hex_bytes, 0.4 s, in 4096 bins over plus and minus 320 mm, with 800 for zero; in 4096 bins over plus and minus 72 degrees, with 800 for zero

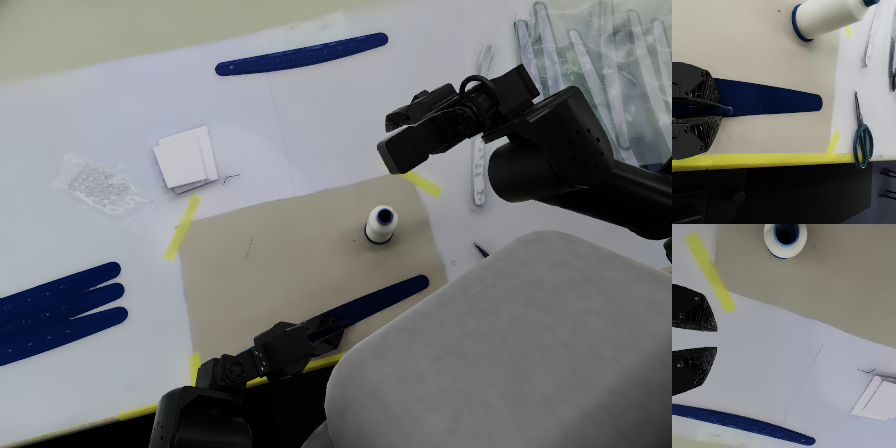R 98 687 335, -35 90 28, -48 -42 77, 14. L 2 848 19, 69 66 29, 39 1 -92, 9. Camera 860, 0 97 25, 100 0 0

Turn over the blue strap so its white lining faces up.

800800800800800800D5C8867CB77F6F78036D6FFF
